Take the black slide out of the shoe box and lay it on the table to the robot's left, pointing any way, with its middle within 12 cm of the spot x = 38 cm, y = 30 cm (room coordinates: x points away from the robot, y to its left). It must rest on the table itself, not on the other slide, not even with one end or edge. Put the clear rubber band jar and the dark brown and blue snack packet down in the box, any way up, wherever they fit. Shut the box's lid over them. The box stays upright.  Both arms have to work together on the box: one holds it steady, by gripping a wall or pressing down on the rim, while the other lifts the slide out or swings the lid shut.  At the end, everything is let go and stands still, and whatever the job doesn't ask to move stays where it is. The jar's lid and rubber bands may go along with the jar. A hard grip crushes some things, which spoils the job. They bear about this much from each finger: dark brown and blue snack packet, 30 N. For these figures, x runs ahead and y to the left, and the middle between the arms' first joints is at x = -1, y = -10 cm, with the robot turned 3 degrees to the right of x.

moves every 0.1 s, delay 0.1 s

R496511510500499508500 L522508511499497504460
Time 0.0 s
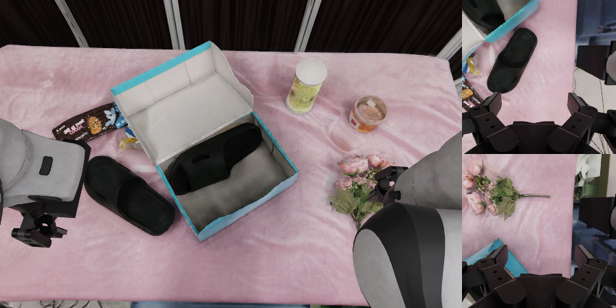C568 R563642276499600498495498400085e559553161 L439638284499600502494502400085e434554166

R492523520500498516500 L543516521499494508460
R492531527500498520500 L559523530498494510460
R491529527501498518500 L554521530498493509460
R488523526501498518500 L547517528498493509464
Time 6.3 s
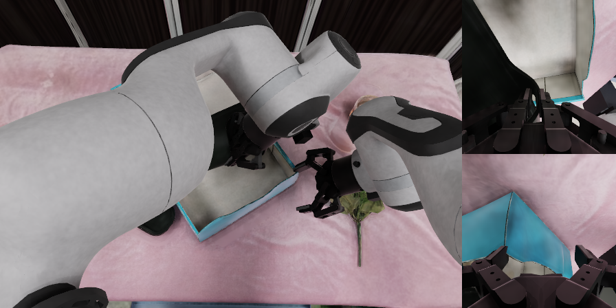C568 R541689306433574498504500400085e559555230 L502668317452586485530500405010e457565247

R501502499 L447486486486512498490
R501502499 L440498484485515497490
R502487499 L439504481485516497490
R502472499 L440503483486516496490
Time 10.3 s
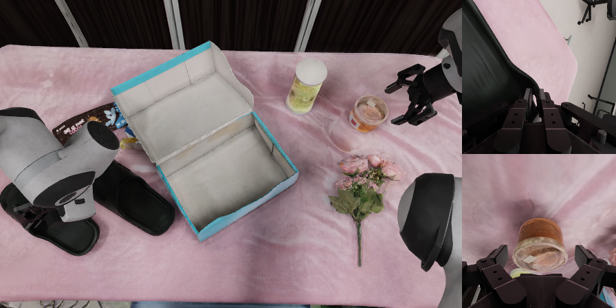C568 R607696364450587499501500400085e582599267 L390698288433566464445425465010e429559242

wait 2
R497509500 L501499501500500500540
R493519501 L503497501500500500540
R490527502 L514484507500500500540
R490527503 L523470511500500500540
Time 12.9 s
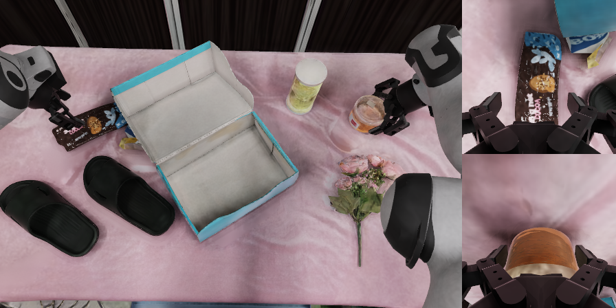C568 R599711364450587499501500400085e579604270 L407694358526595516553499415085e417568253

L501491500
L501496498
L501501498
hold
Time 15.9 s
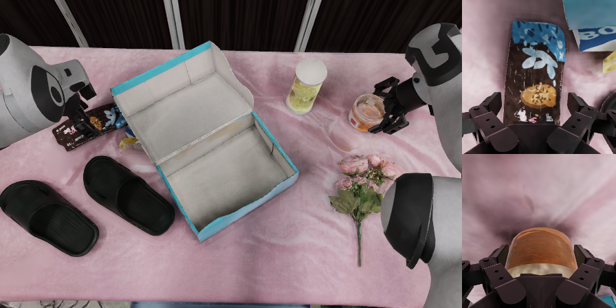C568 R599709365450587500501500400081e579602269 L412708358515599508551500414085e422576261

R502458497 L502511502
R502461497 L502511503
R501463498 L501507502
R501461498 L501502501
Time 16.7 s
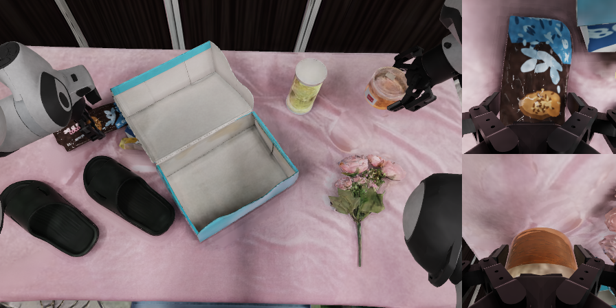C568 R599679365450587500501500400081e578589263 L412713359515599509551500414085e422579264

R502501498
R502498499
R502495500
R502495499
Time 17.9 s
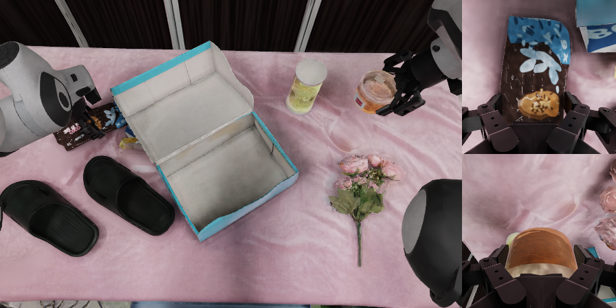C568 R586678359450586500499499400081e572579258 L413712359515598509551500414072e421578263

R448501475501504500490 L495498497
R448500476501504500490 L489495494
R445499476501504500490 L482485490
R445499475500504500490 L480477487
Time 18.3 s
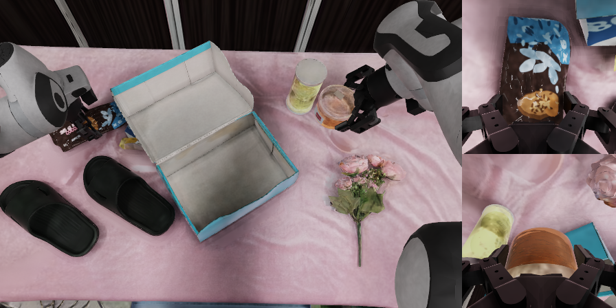C568 R563678348450586503494499400081e562566247 L410711357515598509551500414072e421577262

R446500475500504500490 L487462491
R446500476501503499490 L495454496
R445499476501503499490 L503450498
R444499476501504500490 L503453495
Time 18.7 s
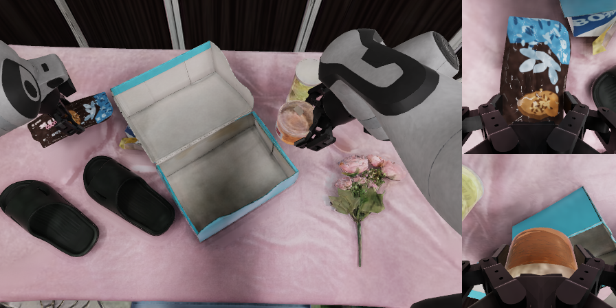C568 R539677338450587505489499401081e556558236 L405695355515598509551500414072e421568254

R446499477501504500490 L510461484499496501500
R447500477501504500490 L518464476499492501500
R445499476500504500490 L530477465500489501500
R445499476501504500490 L534487460500486500500
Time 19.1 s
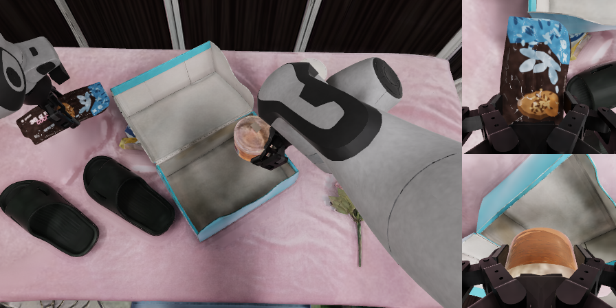C568 R515677327450587507485499401081e551554228 L411678348514599509558499418072e425559242

R446499477501504500490 L535496457500485500500
R446499477501504500490 L536495459501486500500
R454513483500503500490 L536493461501487501500
R463527488500503500490 L535494460501487501500
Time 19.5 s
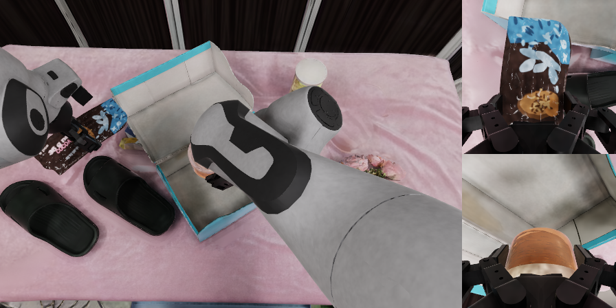C568 R492677317451586510480500402081e546553224 L426675331512599512574499432072e432551225

R480544498 L533495462500487501500
R489547504 L532494462500487500500
R493543507 L532494463500487500500
R493541506 L533494463501487500500
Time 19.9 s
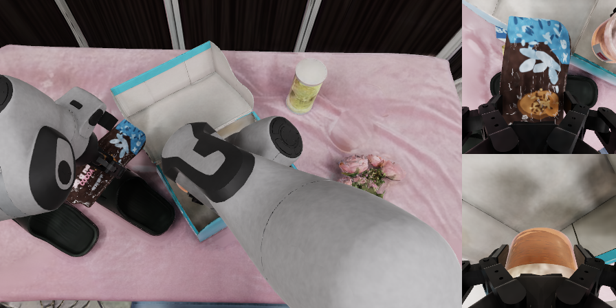C568 R484694315451587510478499402081e539559233 L440673315509599514585499448072e436547209

R492533505 L533494463501488501500
R494528504 L533494463501488501500
R497518503 L519496479500492500500
R499514502 L506498494
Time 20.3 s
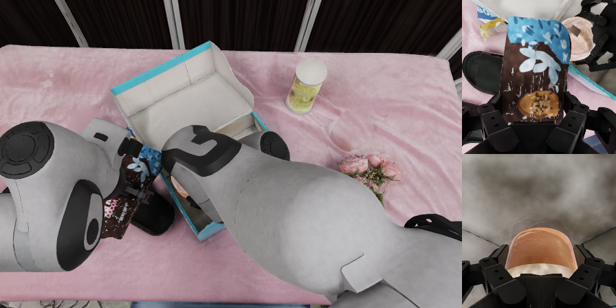C568 R482708316451587510478499402081e535567242 L453671300506599516593501463072e440547193

R500507502 L497500504
R499502503 L499500502
R499499502
hold
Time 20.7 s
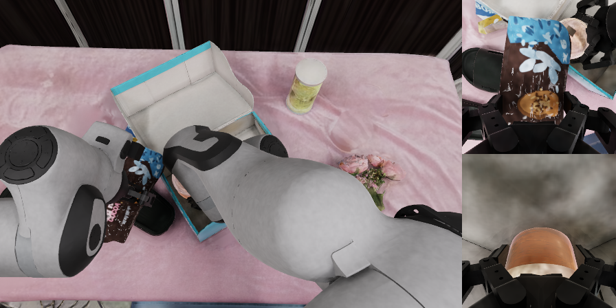C568 R482710316451587510478499402081e534569244 L453671299506599516593500464072e440547191

hold
hold
hold
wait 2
R500500501501500500514 L502500501
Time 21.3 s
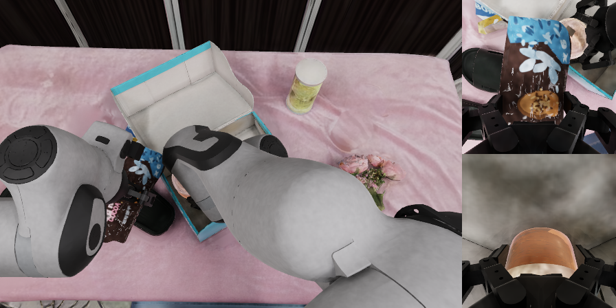C568 R481710316451587511478499402081e534569244 L453671299506599516593500464072e440547191

L503500502
L504501502
L504502502
R506493498 L504502502
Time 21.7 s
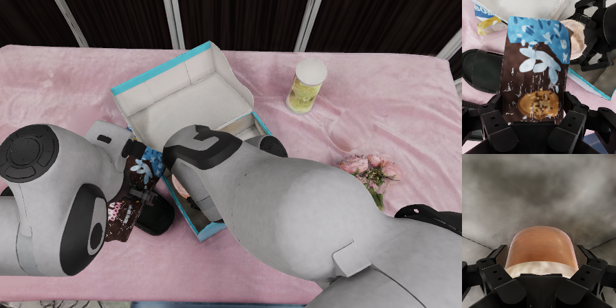C568 R481710316451586511478500403085e535568244 L454671300506599516593500464072e440547192

R513486497 L504501503
R517471496 L504501503
R515462495 L504502503
R512450495 L520504510
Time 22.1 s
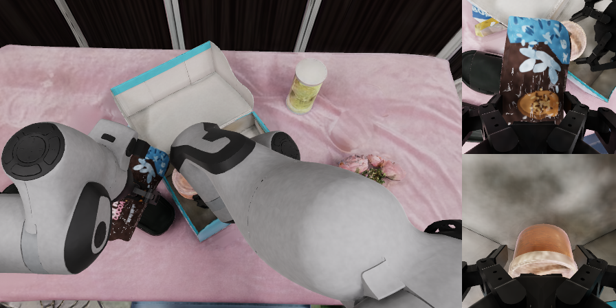C568 R486702316451586512478501403085e538563238 L456671300506599515593500464072e440547193

R512443494 L537506517
R519442496499498500500 L548507522
R527447496499495500500 L543507522
R545469500498486503500 L538506521
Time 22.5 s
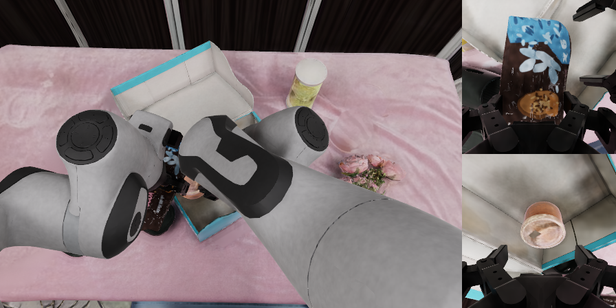C568 R492679315450586511480501402085e547553224 L471673306507599515593499464072e442547203

R556483504497477506500 L541506521
R565494508497474508500 L543506521
R563493510498475507500 L542506521
R557492507498475507500 L541507521
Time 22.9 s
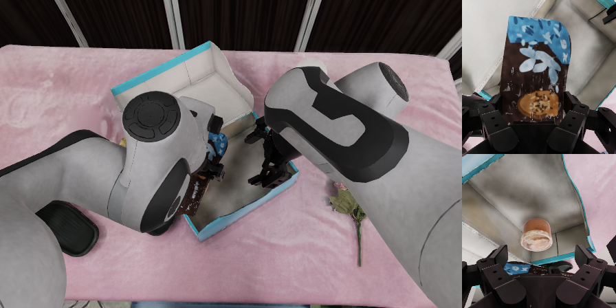C568 R517672316443582492511498401085e555552224 L488674314507599516593499464072e444549216

R559492507498475506500 L542507520
R562493509498475507500 L536516518
R562493508498475507500 L530526515
R534495505498486504500 L514538508
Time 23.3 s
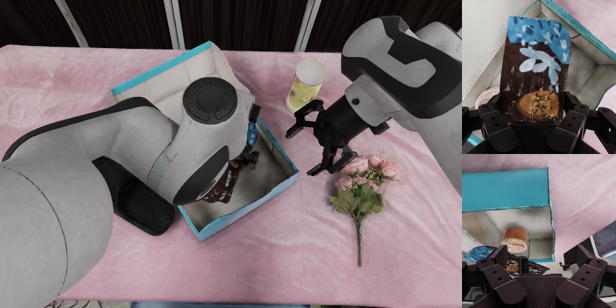C568 R542669318442576469547500412085e561558235 L504679321506599515593500464072e446553231

R508497503499497500500 L504542503
R492499498 L501541502
R496500498 L506539505
R503501500 L510536507
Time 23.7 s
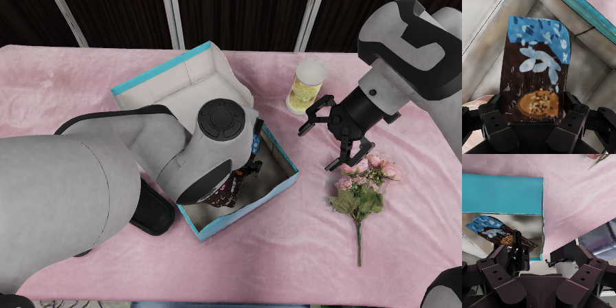C568 R547668320444575464553499415085e562561240 L506696322506599515593500464072e448560244

L510534507
R498499500 L506525505
R498499500 L504517503
L501512502
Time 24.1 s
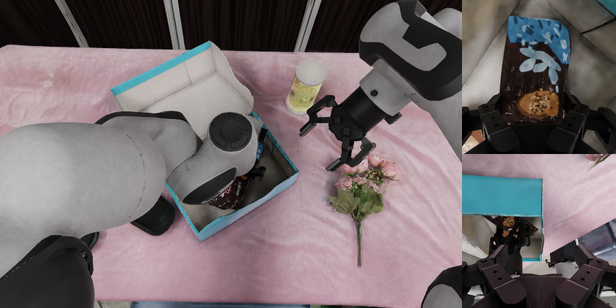C568 R547668319444574464553499415085e563561240 L509708324506599515593500464072e453568252

L501513501
L502511500
L502505500
hold
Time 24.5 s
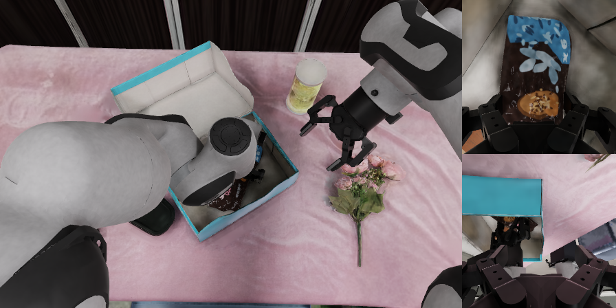C568 R548668319444574464553499415085e563561240 L509712324506599515593500464072e454570254

hold
hold
hold
R499501500500500501460 L500500500501500500513
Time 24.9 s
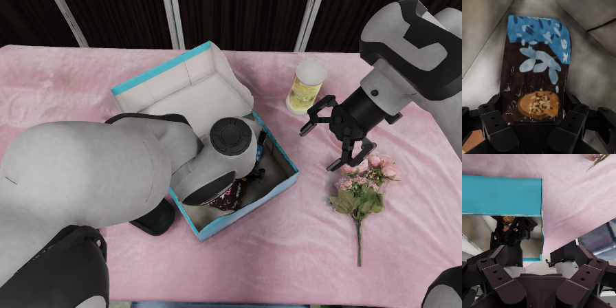C568 R548668319444574464553499415085e563561240 L509712324506599515593500464072e454570254

R498503499500500500460 L500500500501500500513
R498504499500500500460 L500488500500500500510
R499504500500500500465 L500476500
R499503500500500500474 L499451500
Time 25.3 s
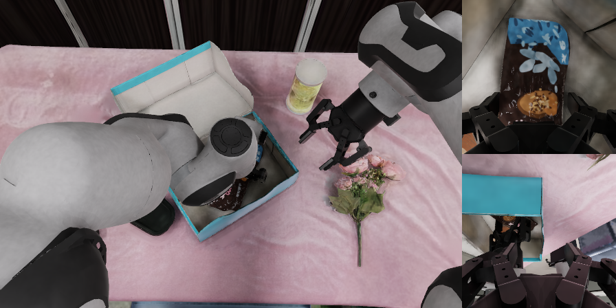C568 R547668319443574464553500415057e562561240 L510709325506598516593500464085e453568252

R499504500500500500484 L499438498
R498505500501500500494 L496431496
R498505500 L492433496
R498504500 L472450493502501490500
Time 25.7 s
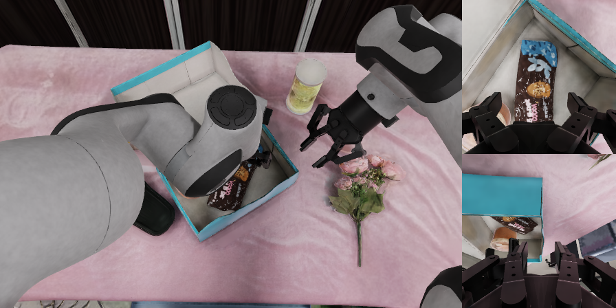C568 R546670319443574464553500415035e562561241 L509684325506598517594501465085e448557237

R498503499 L462467491503501484500
R499502500 L460487491504500486500
R498503500 L473493491502501488500
R499501501 L482493494503501488500
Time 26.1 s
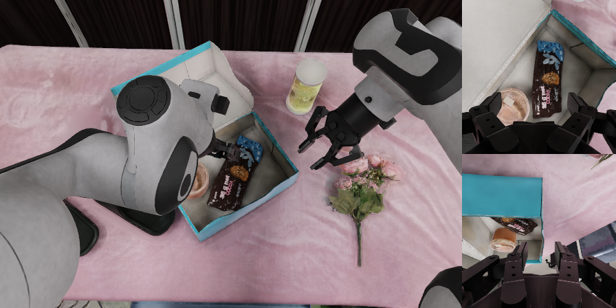C568 R546671318443574464553500415036e562561241 L495671322522595520592486464085e443549220

R499502500 L462496492504500486500
L465497492504500488500
R494511497 L463494492504501484500
R494510497 L472494495503500488500
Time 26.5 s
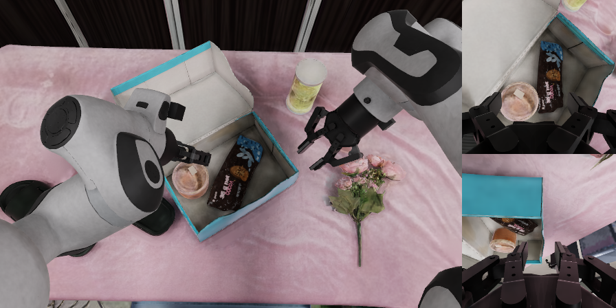C568 R545672318443574464553500415036e562561241 L482669320539589525589471464085e442548212

R490517495 L456494492505500484500
R489518495 L449493489506500479500
R486524493 L432491488508501473500
R486522493 L450512502508501474500
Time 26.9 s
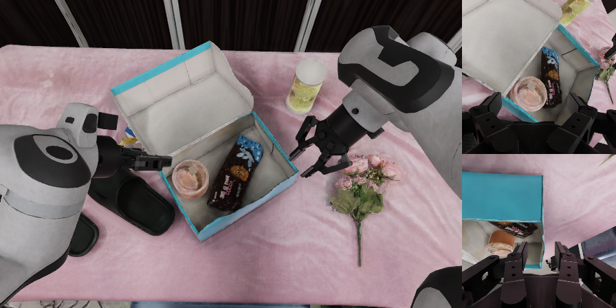C568 R541678315443574464553500415036e561561241 L462667316561573531578451462085e437548211

R489517495 L476532519508501474500
R491513496 L500547527506500482500
R492513496 L504541523504500489500
R491513496 L509526514502500496500
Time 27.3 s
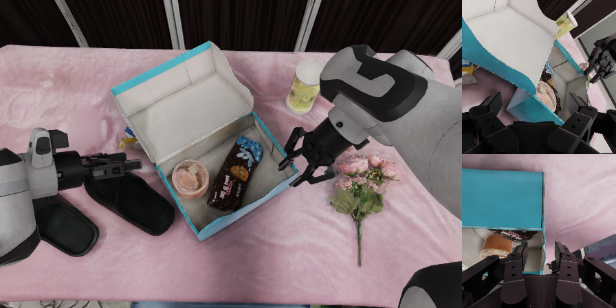C568 R536685312443574464553500415036e559562242 L452680321580548536560432457085e426554232

R492512496 L512526509
R492512496 L506518505
R492512496 L502505503
R495508498 L499496502
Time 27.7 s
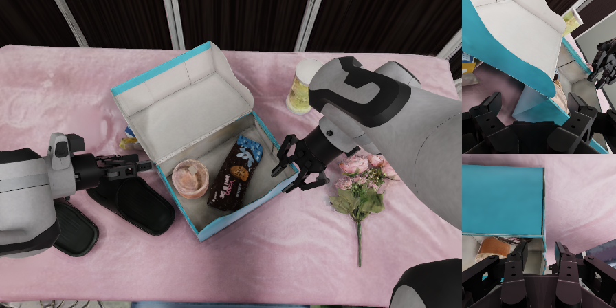C568 R533690310443574464553500415036e558563243 L456689324582545536558431456085e424559242

R499503500
hold
hold
hold
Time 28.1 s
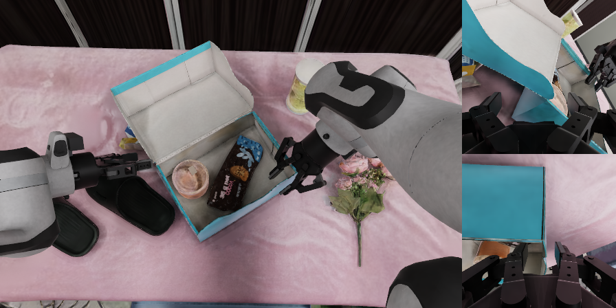C568 R532691310443574464553500415036e558563244 L455688324581545536558431456085e424559242

hold
hold
R499500500499500500464 L509506504
R500500500499500500464 L519512506
R500500501500500500468 L521513507
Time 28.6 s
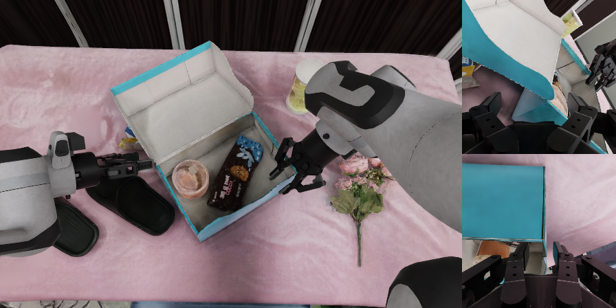C568 R532691310443574464553500415027e558563244 L457689325582545536558431456085e424559243

R501501500500500500478 L515509507
R500500500500500500487 L506502506
L506502504
L504499503
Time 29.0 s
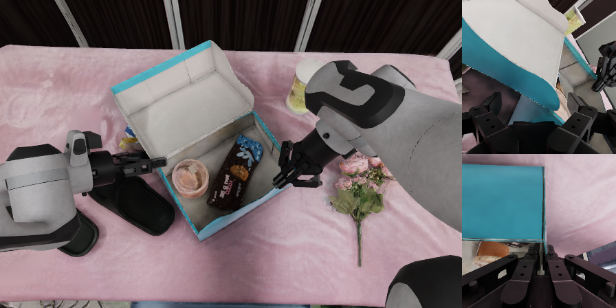C568 R532691310443574464553500415003e558563244 L463692327582545536558431456085e426561246

L501494504
L497486504504501504500
L496480503508503507500
L497478500513505510500
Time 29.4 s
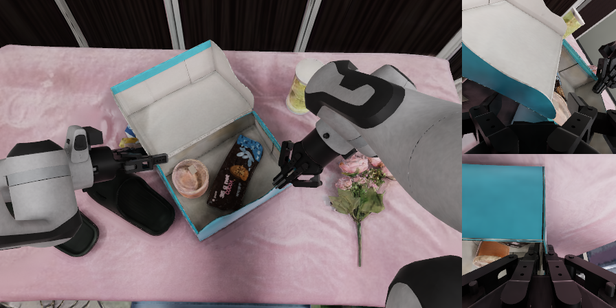C568 R532691310443574464553500415003e558563244 L463689329580547537560436452085e427560244

L498480498516508512500
L500482494517508514500
L502480492517508514500
L505479486516508514500
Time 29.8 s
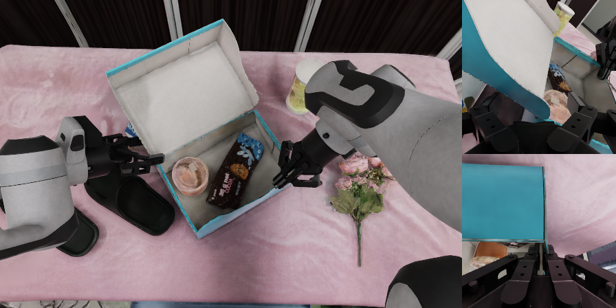C568 R532691310443574464553500415003e558563244 L462681328575552540563461432085e430554234

L507480483515509514500
L510484478514509513500
L513486474513508512500
L508491476505501509500
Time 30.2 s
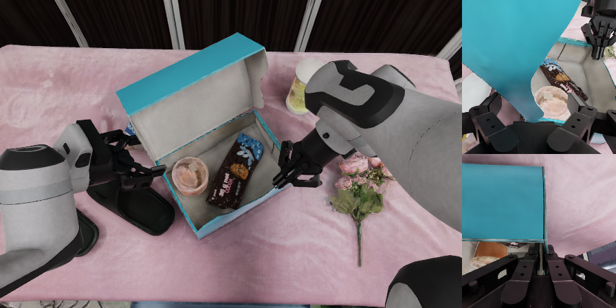C568 R532691310443574464553500415003e558563244 L465673321570558542557491418085e435549220

L504493482497493507500
L501493487490487505500
L502491486487484503500
L505483481490486501500
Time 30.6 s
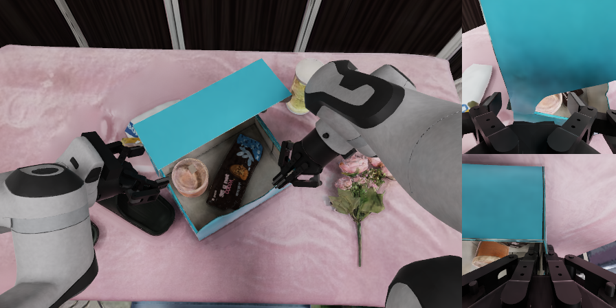C568 R532691310443574464553500415003e558563244 L466671314559567546567491426085e438547206

L508477476492488500500
L511474474495492500500
L513474476497496501500
L507486486
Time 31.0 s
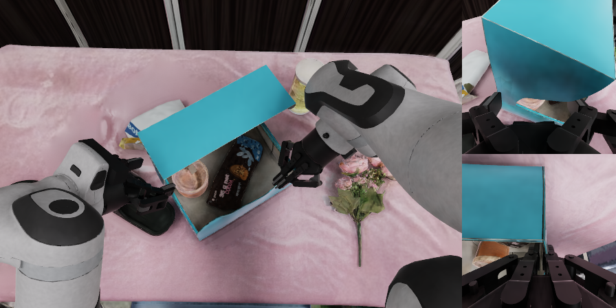C568 R532691310443574464553500415003e558563244 L470661305552571547577485438085e440547188

L501497495
L499503501
hold
hold
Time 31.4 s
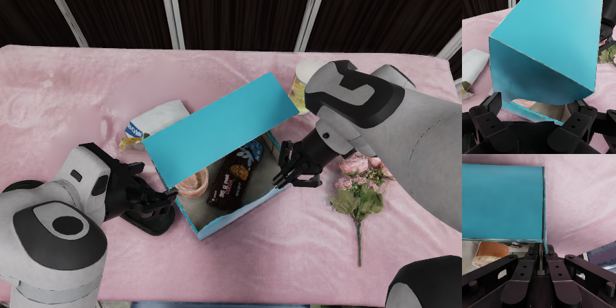C568 R532691310443574464553500415003e558563244 L471659303551572547578485439085e441549181

hold
hold
R500500500500500500531 L501502498
R500500500500500500531 L501503497
